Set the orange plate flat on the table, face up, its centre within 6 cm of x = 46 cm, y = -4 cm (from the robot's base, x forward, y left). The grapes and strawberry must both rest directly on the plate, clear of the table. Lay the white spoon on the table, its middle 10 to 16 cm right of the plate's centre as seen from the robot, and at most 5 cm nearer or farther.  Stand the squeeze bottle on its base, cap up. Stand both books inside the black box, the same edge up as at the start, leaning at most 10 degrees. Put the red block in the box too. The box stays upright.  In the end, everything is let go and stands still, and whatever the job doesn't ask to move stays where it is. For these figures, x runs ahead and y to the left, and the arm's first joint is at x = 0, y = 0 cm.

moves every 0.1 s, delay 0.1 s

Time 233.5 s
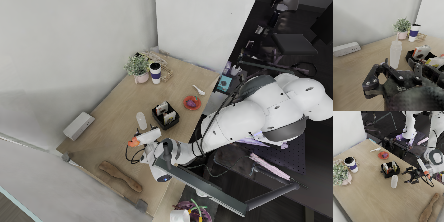C558 R466690342462537585592501540075e582592311

R502498499
hold
hold
hold
hold
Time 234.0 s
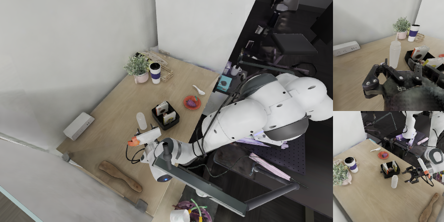C558 R467689341463538585592500540075e582591311

hold
hold
hold
hold
hold
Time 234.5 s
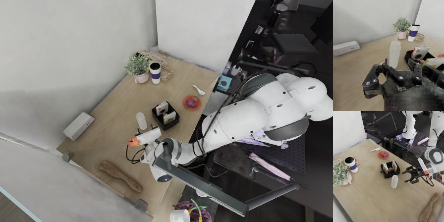C558 R467689341463538585592500540075e582591311

hold
hold
hold
hold
hold
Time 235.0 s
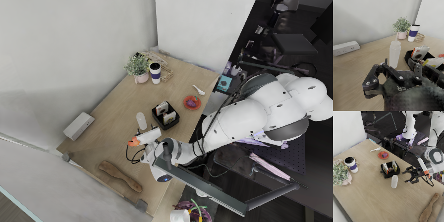C558 R467689341463538585592500540075e582591311

hold
hold
hold
hold
hold
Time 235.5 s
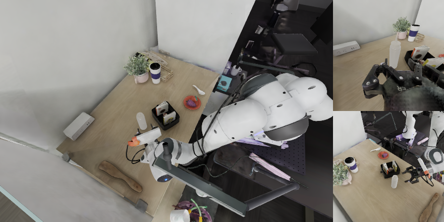C558 R467689341463538585592500540075e582591311

done
